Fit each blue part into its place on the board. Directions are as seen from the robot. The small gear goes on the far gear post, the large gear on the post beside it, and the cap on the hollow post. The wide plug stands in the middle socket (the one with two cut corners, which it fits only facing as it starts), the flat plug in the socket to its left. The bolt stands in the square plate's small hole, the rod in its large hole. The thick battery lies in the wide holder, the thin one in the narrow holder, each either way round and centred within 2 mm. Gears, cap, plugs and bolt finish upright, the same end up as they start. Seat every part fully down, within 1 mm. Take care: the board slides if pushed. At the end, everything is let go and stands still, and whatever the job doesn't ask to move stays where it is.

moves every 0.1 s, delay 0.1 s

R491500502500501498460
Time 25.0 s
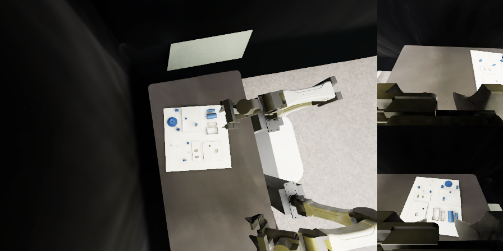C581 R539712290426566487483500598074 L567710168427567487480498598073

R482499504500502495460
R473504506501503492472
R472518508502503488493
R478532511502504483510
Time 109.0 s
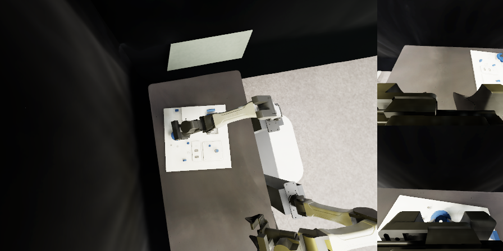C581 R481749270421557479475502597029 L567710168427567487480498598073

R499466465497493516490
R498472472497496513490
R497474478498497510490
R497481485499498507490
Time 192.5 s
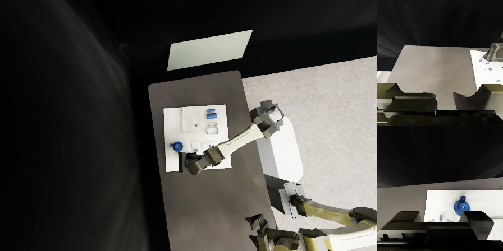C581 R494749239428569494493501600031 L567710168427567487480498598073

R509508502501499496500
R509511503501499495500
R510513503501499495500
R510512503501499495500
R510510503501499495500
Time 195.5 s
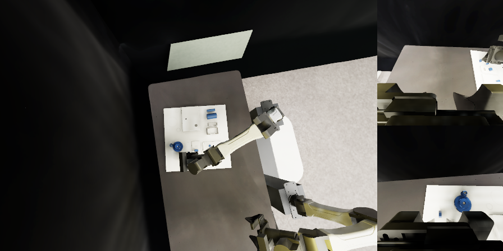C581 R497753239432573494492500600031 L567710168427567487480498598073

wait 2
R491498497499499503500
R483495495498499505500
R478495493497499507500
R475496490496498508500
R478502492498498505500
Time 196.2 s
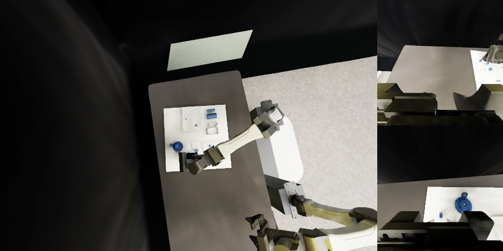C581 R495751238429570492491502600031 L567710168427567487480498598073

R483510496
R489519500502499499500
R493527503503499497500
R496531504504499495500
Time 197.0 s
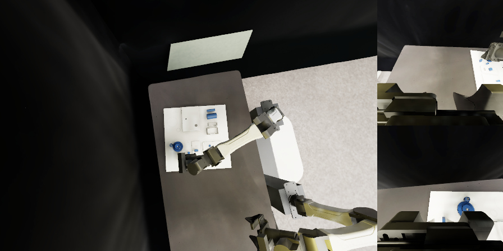C581 R493750236427568490490504599031 L567710168427567487480498598073

R500534507505499494500
R500533507505499494500
R500532507505499494500
R500532507505499494500
R500532507505499494500
R500532507505499494500
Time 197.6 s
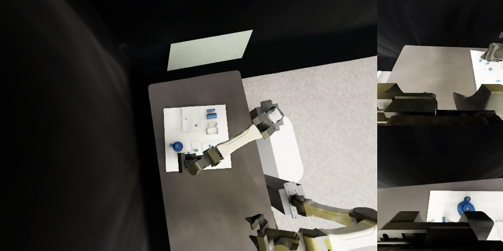C581 R493751237428569490490504599031 L567710168427567487480498598073

R500529506505499494500
R500520504503500496500
R500506501
R498493498
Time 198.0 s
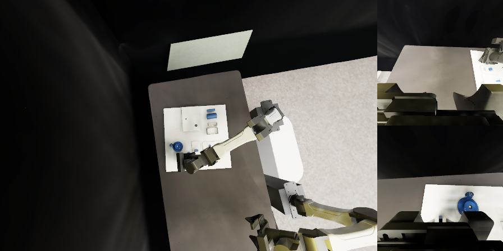C581 R494761239433574493490500599031 L567710168427567487480498598073

R496489497
R497490498
R499494498
R500497500
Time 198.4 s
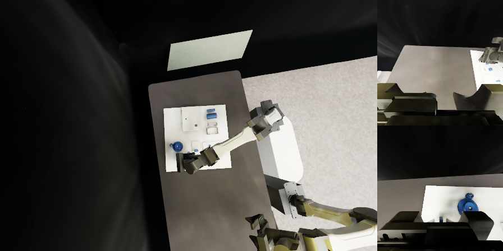C581 R493759238432573493490500599031 L567710168427567487480498598073

R500497500
R501497500
R501497500
R500497500
R501498500
R501498500
R501498500
R500498500
R500498500
R500498500
R501498500
R501498500
R500498500500500500470
R500498500500500500470
R500498500500500500484
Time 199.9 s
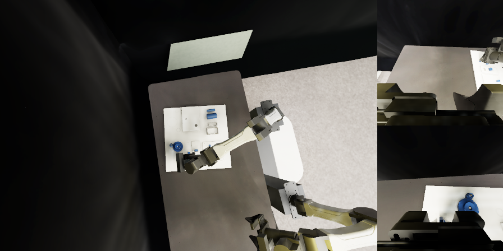C581 R493759238432573493490500599007 L567710168427567487480498598073

R500498500500500500494
R500498500500500500494
R499498500500500500494
R498490499499500502494
R497482498499500503494
R496471498498500504494
R495461497497500505494
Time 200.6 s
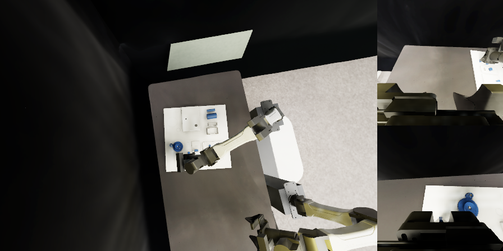C581 R493759239432573493490500599007 L567710168427567487480498598073

R498455497499500506494
R503454497502501505494
R510466500508502503494
R515478504513503501494
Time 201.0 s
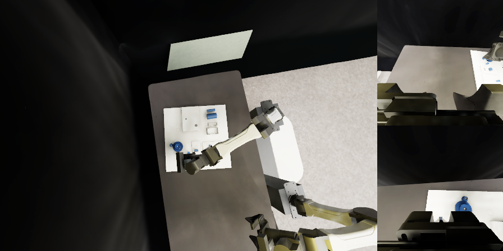C581 R493746239430571493491501600007 L567710168427567487480498598073

R522489505517503499494
R527494505519503498494
R527495507520504500494
R526494508520505501494
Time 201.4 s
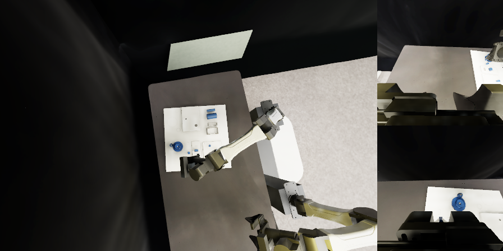C581 R499745238432573502491489599007 L567710168427567487480498598073

R524496508517505503494
R523499508513504503494
R516507509510504502494
R510515509508504500494
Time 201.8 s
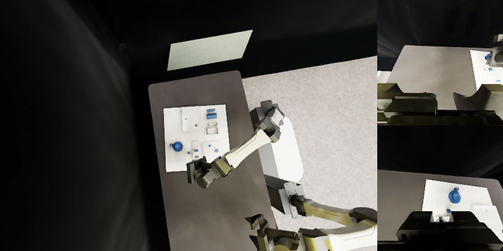C581 R508745239432572514492474596007 L567710168427567487480498598073

R503517507506503499494
R504521507506503498494
R505525507507502497494
R505528507507502496494
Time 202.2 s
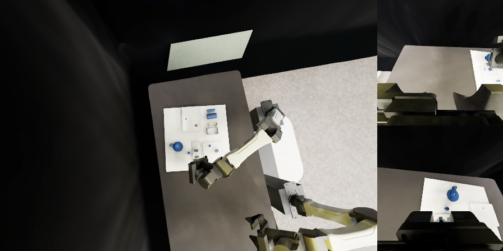C581 R508745240432571516493472596007 L567710168427567487480498598073

R506530508508502495494
R505529507507502496494
R506531507508502495494
R506534507508502495494
R507536508509502494494
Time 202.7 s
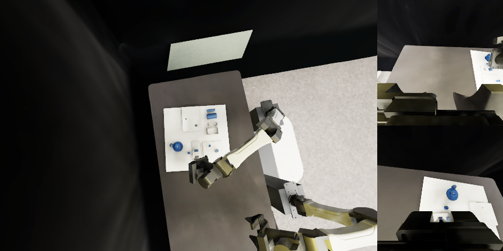C581 R509746241433572517493471595007 L567710168427567487480498598073

R506537507508502495494
R506536507508502495494
R505534506508502495494
R504532505507502496494
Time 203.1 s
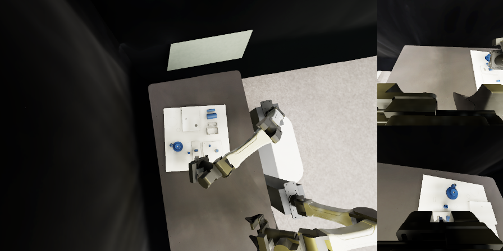C581 R509747241434573518492470595007 L567710168427567487480498598073

R504532505507502496494
R503530504506502497494
R503527504505501497494
R503519502504501498494
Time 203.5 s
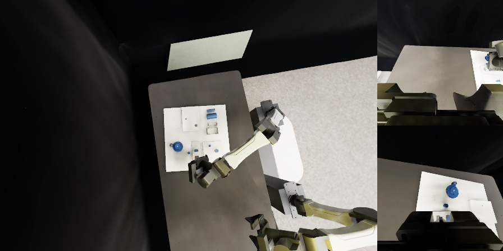C581 R510752243436574521493466594007 L567710168427567487480498598073

R500507499
R498497496
R497494496
R497494497
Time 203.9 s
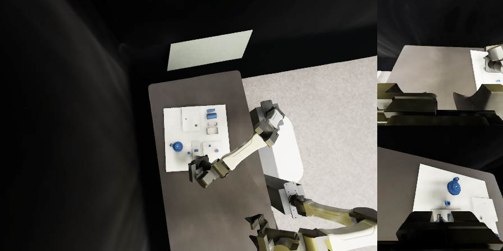C581 R511756243438574525492463592007 L567710168427567487480498598073

R496494498
R496494498
R496494498
R497494498
R497495498
R497495498
R497495498
R497495498
R498496499
R499498500
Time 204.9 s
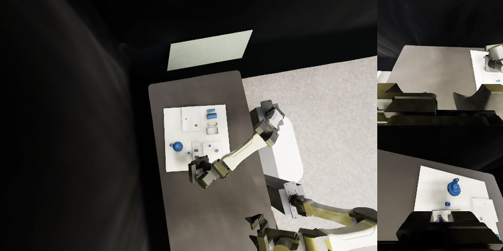C581 R510755242437574524493464593007 L567710168427567487480498598073

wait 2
R501505501501499499494
R502510501501499498494
R502510501
R503514502502500497494
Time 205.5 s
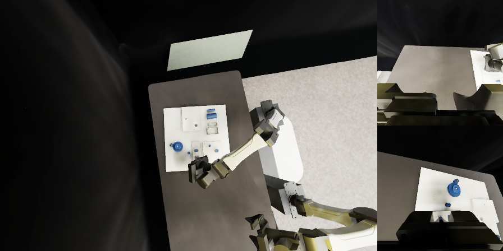C581 R510755242436573523493464593007 L567710168427567487480498598073

R504517503503500496494
R504518503503500495494
R504518503503499495494
R505517503503499496494
R505516503503499496494
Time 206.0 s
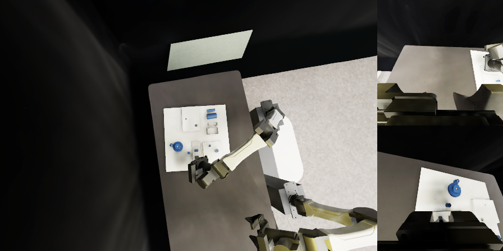C581 R510755242436573523493464593007 L567710168427567487480498598073

R505516503503500496494
R505516503503500496494
R505515503503500496494
R502513501502500497494
R500511499500500498494
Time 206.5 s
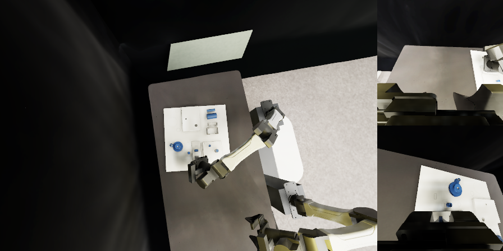C581 R510757242437574524493463593007 L567710168427567487480498598073

R499511498
R498511497
R497511496
R498511496
R501511497
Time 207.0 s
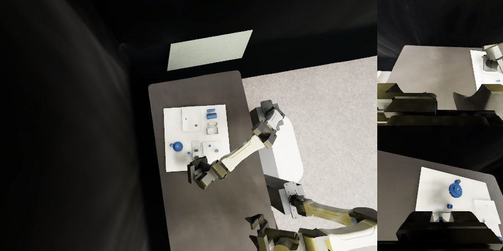C581 R508757241436573525494463593007 L567710168427567487480498598073

R503511498500499497494
R504511498500499497494
R504511499500499497494
R504511499500499497494
R504511499500499497494
R504511499500499497494
R503510500500499497494
R503510500500499497494
R500500499500500499494
R498490498499500502494
R496478496497500504494
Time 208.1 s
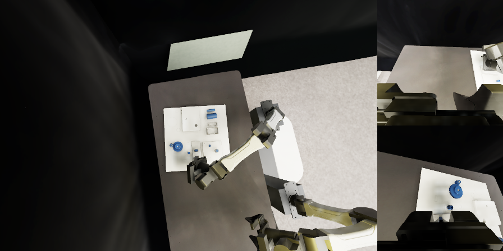C581 R508757241436573525494463593007 L567710168427567487480498598073

R493468494495500506494
R497461495493499507494
R500454496491499508494
R502463499493499506494
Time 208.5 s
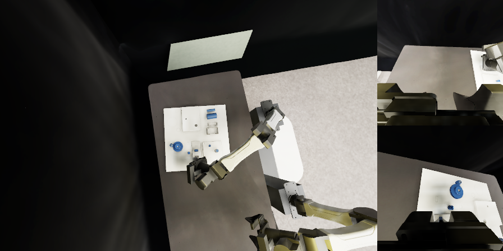C581 R508757241436573523493464593007 L567710168427567487480498598073

R502469500495500505494
R500473500496500505494
R500476501497500504494
R501479502498500503494
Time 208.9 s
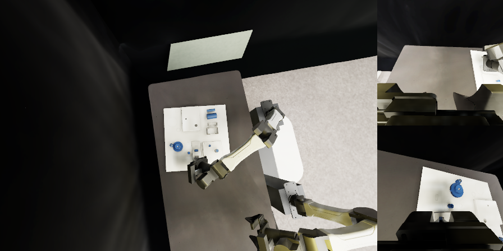C581 R509757241436574523492465593007 L567710168427567487480498598073

R502482502
R503485503499500502494
R504487504500500501494
R505490505500500500494
R505491505
R505491505
R505491504
R505491504
R505491504
R505491504
R505491504
R505491504
R505491504
R502489501
R498488498499500502494
R497481498
R496474498498500503494
R495462497496500505494
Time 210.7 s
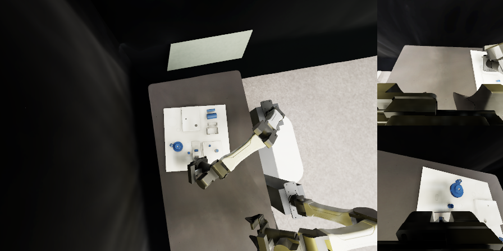C581 R509757241436574522492465593007 L567710168427567487480498598073

R494450496495500507494
R496455498494500508494
R497460499494501509494
R500472502496501507494
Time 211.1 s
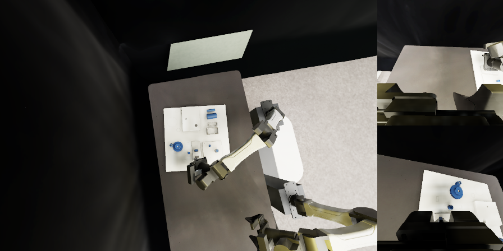C581 R509755240436574521492466594007 L567710168427567487480498598073

R501477502497501505494
R499475501497501505494
R499476501498501505494
R500479502498501504494
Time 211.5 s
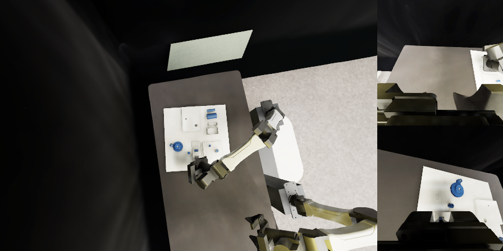C581 R510757241437574522492465593007 L567710168427567487480498598073

R501482503499501503494
R501484505
R502487505500501502494
R503490506501501501494
R504491505
R504491505
R504491506
R504491506
R504491506
R504491506
R504490506
R504491506
R504491506
R501489502500500501494
R498488498499500502494
R497481498
R497475498498500503494
R495462497496500505494
R494450496495500507494
R494454498494501509494
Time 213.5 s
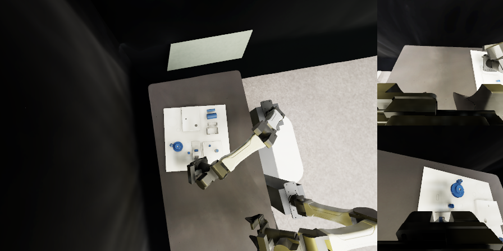C581 R509756240437575521491466594007 L567710168427567487480498598073

R495460501494501510494
R499473504496501507494
R500477504497501506494
R497474501497501506494
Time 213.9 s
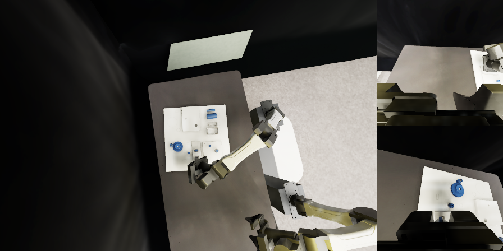C581 R510757241437575522491465593007 L567710168427567487480498598073

R498476501498501505494
R499479502499501505494
R500482503499501504494
R500484504500501503494
R501487505501501502494
R502490506
R502491506501501501494
R502491506
R503491506
R503490505
R503491505
R503491505
R503491505
R503491505
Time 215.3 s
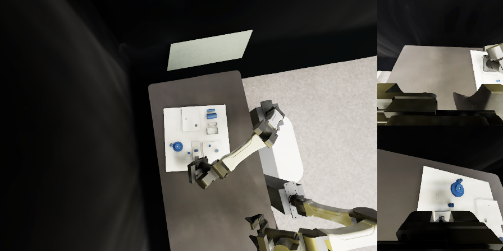C581 R510757241437575522491465593007 L567710168427567487480498598073

R502491504
R501492503
R501492502
R501492502
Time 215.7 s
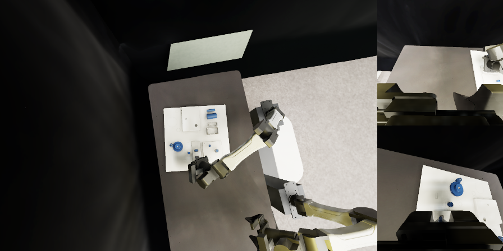C581 R511757242437575523491465593007 L567710168427567487480498598073

R500492501
R498492500
R497492498
R495491497499500503494
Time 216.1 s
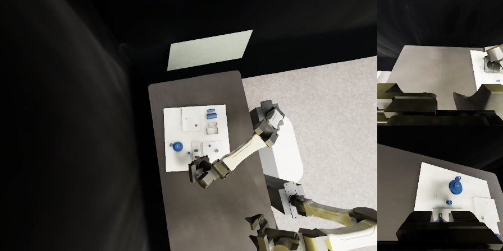C581 R512757243439575524491463592007 L567710168427567487480498598073

R495492497498500503494
R495493497499500503494
R495494497499500503494
R496496497
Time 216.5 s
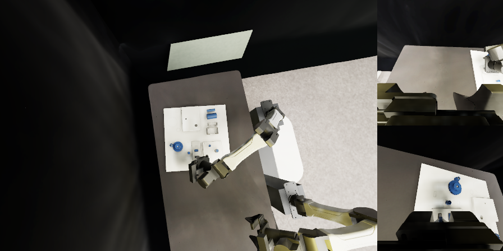C581 R512756243438575524491463593007 L567710168427567487480498598073

R496497497
R496497497
R496497497
R497502497499500501494
R498507497500500500494
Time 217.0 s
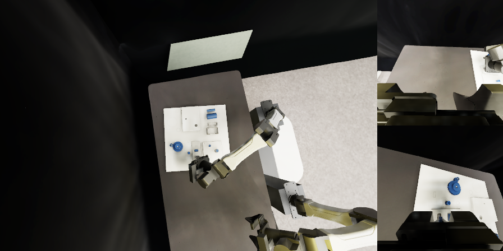C581 R512756243438574524492463593007 L567710168427567487480498598073

R498507498
R499511499501500499494
R499514499501500498494
R500515499
R500515499
R500515499
R501515500502500497494
R501515500502500497494
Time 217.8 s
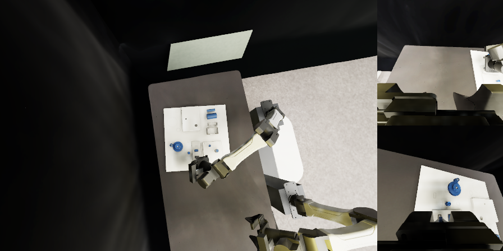C581 R511756243437574524492464593007 L567710168427567487480498598073

R501515500502500497494
R501515500502500497494
R499518499501500498494
R498518498
R498514497
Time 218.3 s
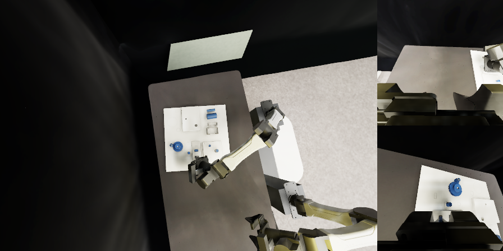C581 R511758242437574525492463592007 L567710168427567487480498598073

R496509495
R495508494
R496508494
R496508493
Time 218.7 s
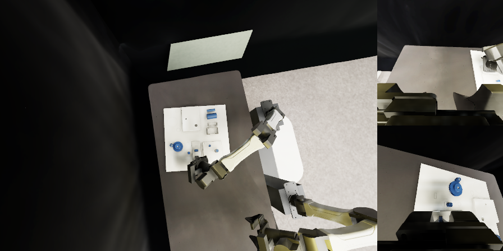C581 R510758243438574526492461592007 L567710168427567487480498598073

R496508493
R496508493
R496508494
R496508493
R496508494
R496507494
R497508491497499502494
R499508487497499503494
R500509485497499505494
R501509483497499507494
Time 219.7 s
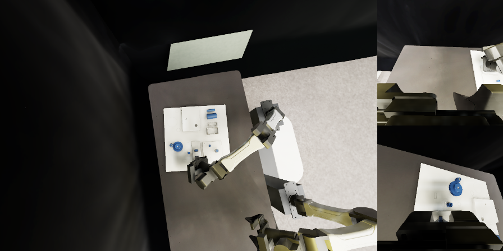C581 R510758243438574527492460591007 L567710168427567487480498598073

R501509483491499507494
R501508483485498506494
R501507487477498503494
R501508490473498500494
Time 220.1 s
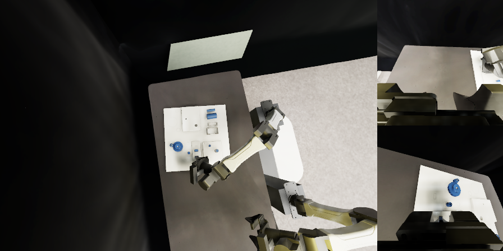C581 R510758242432568527496460592007 L567710168427567487480498598073

R503508490470496499494
R503508491469496498494
R504509491474497498494
R504509493478497498494
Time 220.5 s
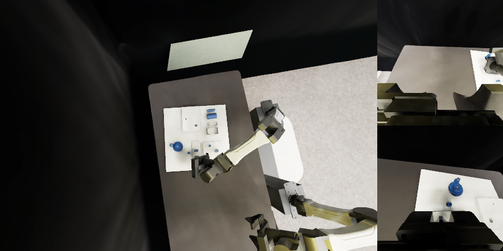C581 R510758243431571512495480598007 L567710168427567487480498598073

R504510495480497499494
R504510497480497499494
R505509498484497498494
R505508498488498497494
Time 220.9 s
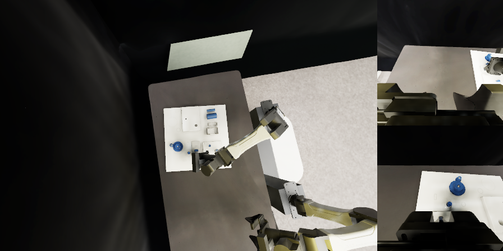C581 R510759244430571502494492600007 L567710168427567487480498598073

R506506498492498497494
R506506498493498498494
R506505498493499498494
R506505498493499498494
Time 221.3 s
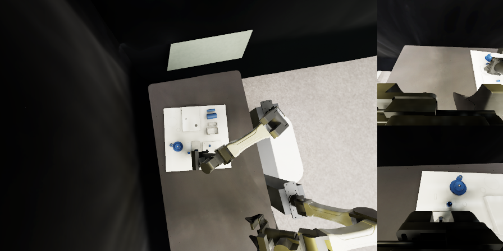C581 R510760244430572500494494600007 L567710168427567487480498598073

R506505498494499498494
R506505498494499498494
R506505498494499498494
R506505498494499498494
R503501499497499499494
R500497500500500500494
R500496500500500500515
R500495500500500500515
R500493499499500500514
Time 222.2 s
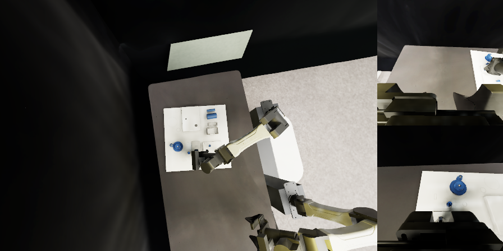C581 R510759243430571500494494600024 L567710168427567487480498598073

R501493500
R502481500499500501500
R502468499498499502500
R504456499497500503500
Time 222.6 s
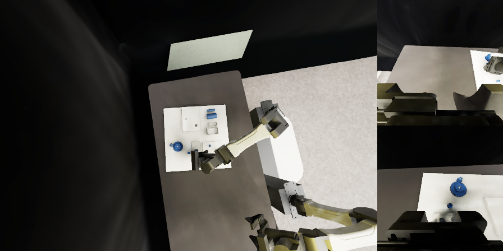C581 R509757243429570499494495600020 L567710168427567487480498598073

R508446501497500503500
R516449517498499499500
R522453533499498496500
R522465530500498495500
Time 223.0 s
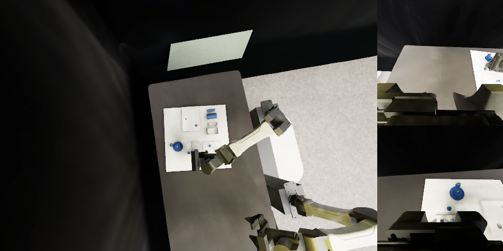C581 R508749242427569497494497600020 L567710168427567487480498598073

R525480540501497492524
R532496546503496488524
R539505552505494485512
R535503541504495487500
